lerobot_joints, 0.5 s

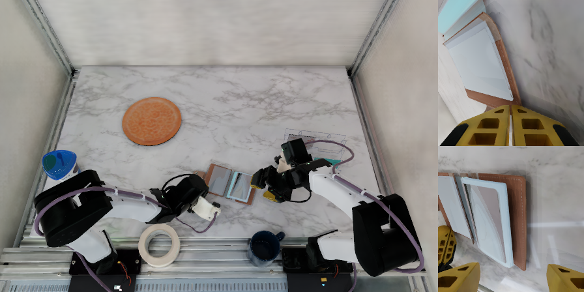R joints 19 74 33 -30 -31 43, 205 -148 46, 11 57 -81, -33 -75 -57, 50. L joints -57 91 29 14 -18 80, 224 31 12, 58 -39 -72, -52 51 -69, 0. Camera -164 -6 944, 51 -2 -86, -1 -100 1
{"right_j1.pos": 18.9, "right_j2.pos": 74.2, "right_j3.pos": 33.2, "right_j4.pos": -30.1, "right_j5.pos": -30.9, "right_j6.pos": 43.2, "right_grip.pos": 54, "left_j1.pos": -57.5, "left_j2.pos": 91.0, "left_j3.pos": 28.8, "left_j4.pos": 14.3, "left_j5.pos": -17.5, "left_j6.pos": 80.0, "left_grip.pos": 0}

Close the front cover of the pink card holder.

{"right_j1.pos": 17.5, "right_j2.pos": 73.0, "right_j3.pos": 30.4, "right_j4.pos": -22.6, "right_j5.pos": -34.6, "right_j6.pos": 40.4, "right_grip.pos": 53, "left_j1.pos": -57.1, "left_j2.pos": 91.9, "left_j3.pos": 28.8, "left_j4.pos": 11.3, "left_j5.pos": -15.6, "left_j6.pos": 80.9, "left_grip.pos": 0}
